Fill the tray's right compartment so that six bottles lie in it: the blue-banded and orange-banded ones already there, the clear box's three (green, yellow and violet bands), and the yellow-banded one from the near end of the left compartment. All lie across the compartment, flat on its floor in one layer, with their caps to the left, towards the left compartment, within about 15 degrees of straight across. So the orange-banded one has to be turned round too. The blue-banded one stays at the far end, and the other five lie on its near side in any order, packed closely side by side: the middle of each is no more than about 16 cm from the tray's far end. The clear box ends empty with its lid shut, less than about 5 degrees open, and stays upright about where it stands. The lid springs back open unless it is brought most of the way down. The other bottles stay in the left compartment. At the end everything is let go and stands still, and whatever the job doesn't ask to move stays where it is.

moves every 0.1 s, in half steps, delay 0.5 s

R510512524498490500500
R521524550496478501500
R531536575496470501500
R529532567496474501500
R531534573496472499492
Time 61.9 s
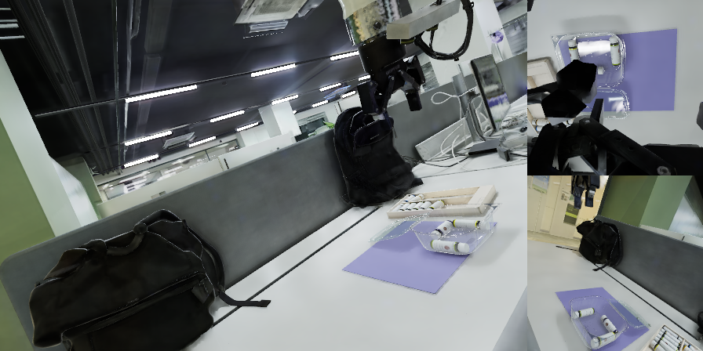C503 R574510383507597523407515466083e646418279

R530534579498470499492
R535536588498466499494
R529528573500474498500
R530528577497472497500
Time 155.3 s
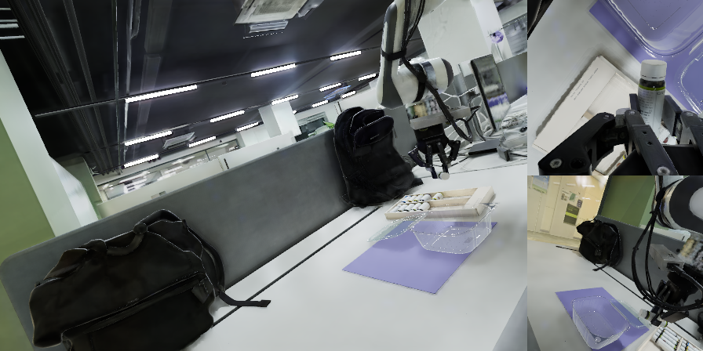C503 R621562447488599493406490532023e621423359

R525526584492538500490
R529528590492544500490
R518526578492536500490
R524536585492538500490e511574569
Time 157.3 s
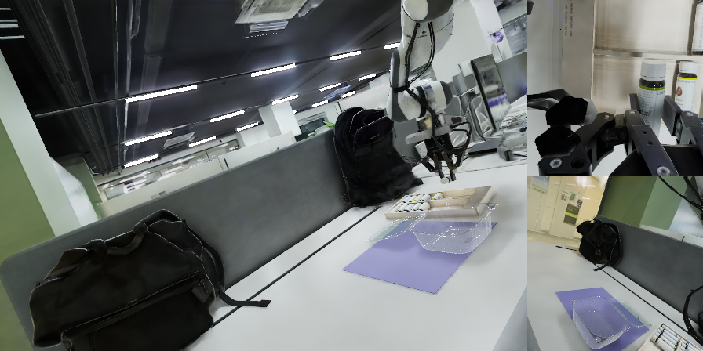C503 R643576475485598487439501579023e625449384

R477524524501504506490
R477524524501504506490
R477524522501504504490
R482524519
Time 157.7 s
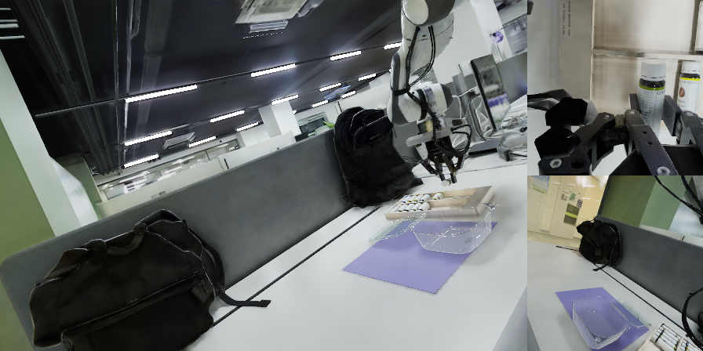C503 R643578475485598486439502579023e625451385

R489518513
R494510510
R499500504
R500494502
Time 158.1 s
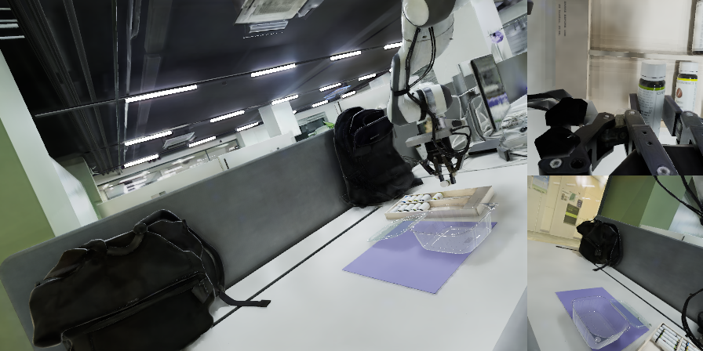C503 R641579476484598487440500580023e625452386

R501492498
R501494496
R499496494
R499496494
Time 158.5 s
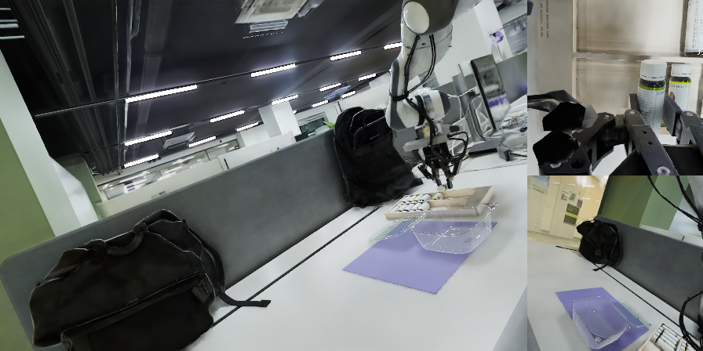C503 R640582478483598487441500580023e625455387

R499496494
R499496494
R499496494
R499496494
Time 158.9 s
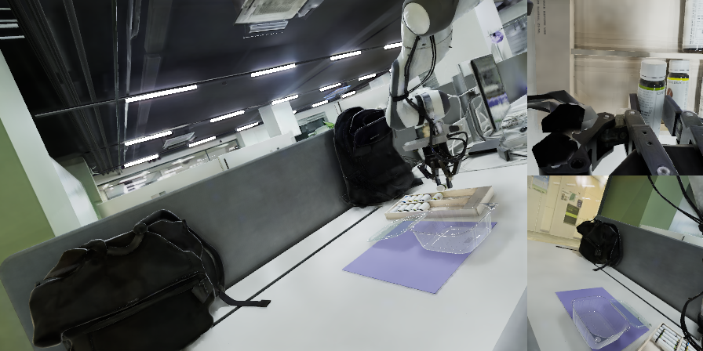C503 R640582478483598487441500581023e625455387

R499506494
R496516493
R496526491
R496534491
R501532498
R507530504
R513526511
R516522515
R515530517510500491490
R510538516516500483490
R505544513524500473490
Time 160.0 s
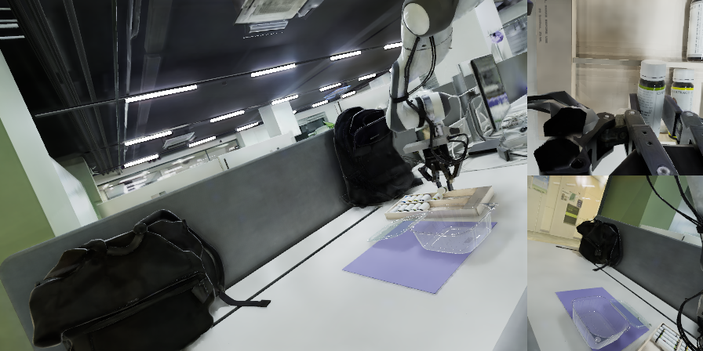C503 R639584476482597486441501580023e625455387

R499546502526500465490
R495536503521498470490
R495520503513498478490
R500508508507498486490
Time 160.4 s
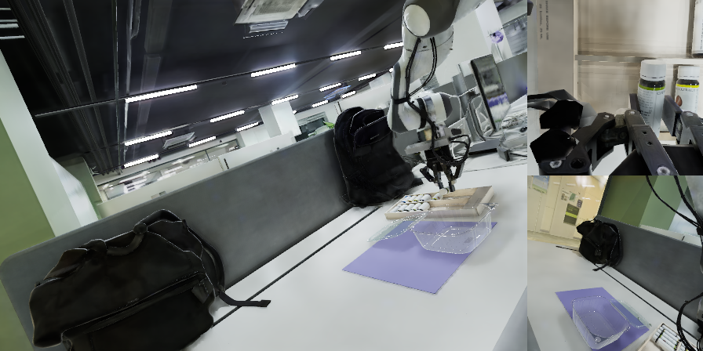C503 R640585477483598487441501581023e625456388

R505504513504500491490
R506506515502500491490
R503506520502498491490
R501506520502498491490
